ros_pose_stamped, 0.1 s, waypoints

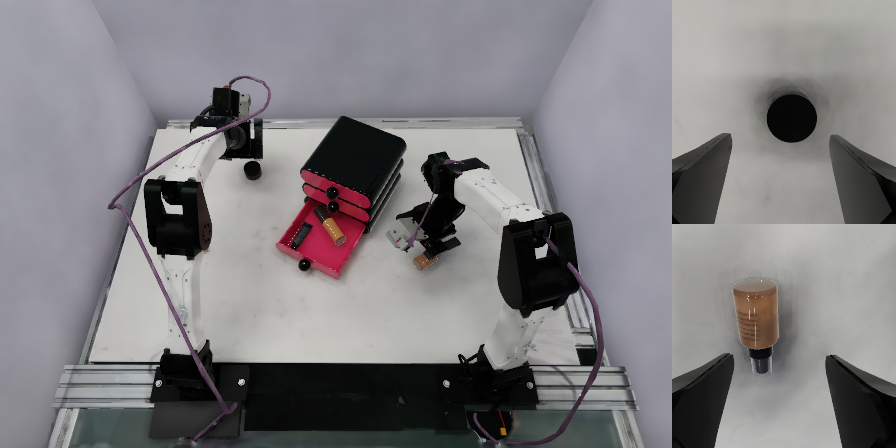R 313 -201 80, -13 28 -95, 84 54 5, 67. L 574 267 90, 59 -1 -81, 0 -100 1, 76. Camera -163 1 959, 51 2 -86, 1 -100 -2
right_pose: {position: {x: 0.3130, y: -0.2007, z: 0.0795}, orientation: {x: -0.468, y: -0.869, z: -0.095, w: 0.126}}
right_gripper: {position: 0.0667}
left_pose: {position: {x: 0.5742, y: 0.2672, z: 0.0900}, orientation: {x: 0.951, y: 0.000, z: 0.310, w: 0.004}}
left_gripper: {position: 0.0758}

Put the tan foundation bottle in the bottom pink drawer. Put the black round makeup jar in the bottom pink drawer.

right_pose: {position: {x: 0.2984, y: -0.2045, z: 0.0836}, orientation: {x: -0.475, y: -0.864, z: -0.074, w: 0.153}}
right_gripper: {position: 0.0675}
left_pose: {position: {x: 0.5729, y: 0.2657, z: 0.0811}, orientation: {x: 0.954, y: 0.001, z: 0.300, w: 0.000}}
left_gripper: {position: 0.0764}
